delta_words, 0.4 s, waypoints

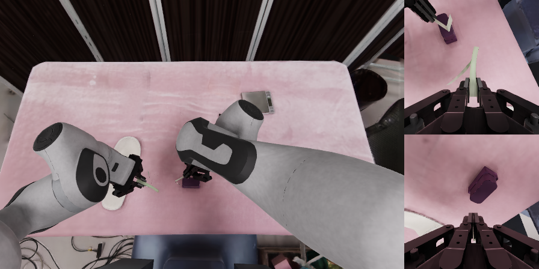R -41 746 156, -47 84 -27, 52 1 -86, 1. L -190 733 126, 33 94 -11, -36 2 -93, 10. Camera 854, 0 93 36, 100 0 0

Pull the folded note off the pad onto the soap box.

R right 168 up 8 near 19 tipaway 4 cw 30 tipright 5 close 1 L left 112 down 29 near 5 tipaway 3 cw 6 tipright 1 close 10
